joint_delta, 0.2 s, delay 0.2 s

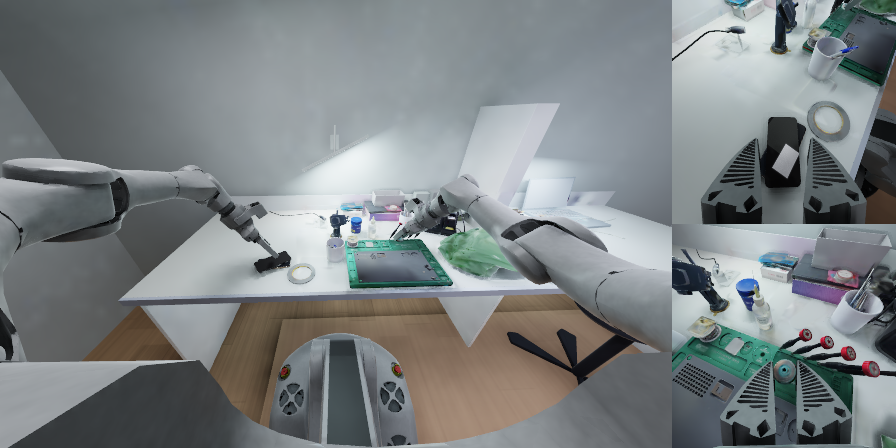R joints -29 -31 -33 -56 14 -59 37, 510 -290 72, 52 23 -82, 41 -91 0, 40. L joints -3 48 105 -54 -50 29 -57, 410 295 82, 23 -39 -89, -81 -58 5, 89. Base. Camera -236 28 577, 87 -1 -50, -2 -100 0

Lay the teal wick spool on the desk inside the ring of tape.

R494498503476504488500497 L500499500502501501500501 B500500500
